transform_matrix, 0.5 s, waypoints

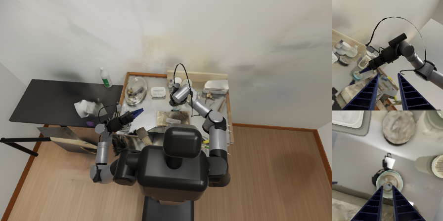R 539 -13 38, 32 12 -94, 35 -94 0, 20. L 383 218 204, 54 -80 25, -67 -24 70, 40. Camera -190 26 1240, 49 3 -87, 8 -100 1
right matrix: 0.880 0.352 0.320 0.539 0.331 -0.936 0.120 -0.013 0.341 0.000 -0.940 0.038; gripper: 0.020
left matrix: 0.503 -0.671 0.545 0.383 0.549 -0.238 -0.801 0.218 0.667 0.702 0.248 0.204; gripper: 0.040

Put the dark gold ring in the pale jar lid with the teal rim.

right matrix: 0.878 0.352 0.325 0.540 0.330 -0.936 0.121 -0.013 0.347 0.002 -0.938 0.037; gripper: 0.004
left matrix: 0.503 -0.671 0.545 0.383 0.548 -0.239 -0.801 0.218 0.668 0.702 0.247 0.204
